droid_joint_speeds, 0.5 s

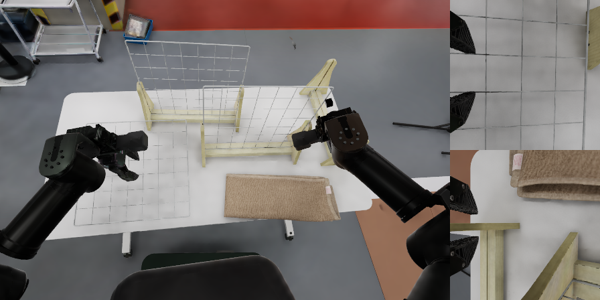R joints -58 -55 71 -84 42 27 86, 502 -470 108, 5 -44 -90, 100 9 1, 32. L joints -27 41 -33 -103 -33 38 -86, 458 231 74, 8 -24 -97, -99 -8 -7, 53. Camera 135 -5 866, 44 -8 -89, -3 -100 7

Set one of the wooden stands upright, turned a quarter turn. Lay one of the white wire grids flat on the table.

[0.02, -0.02, 0.01, -0.15, 0.04, 0.12, 0.08, 0.66, -0.13, -0.08, -0.18, 0.32, 0.11, -0.06, 0.06, 0.69]
